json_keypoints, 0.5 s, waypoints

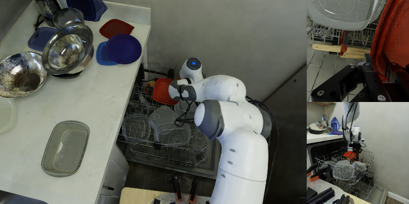R 736 93 -227, 21 5 -98, -9 100 4, 20. Camera 88 197 825, 45 5 -89, 11 -99 0
{"arm": {"points": [711.5, 87.0, -109.8, 738.1, 73.8, -227.7, 734.4, 113.2, -226.3]}}

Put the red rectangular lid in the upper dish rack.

{"arm": {"points": [716.6, 91.6, -135.5, 743.8, 86.0, -252.7, 741.4, 106.0, -252.5]}}
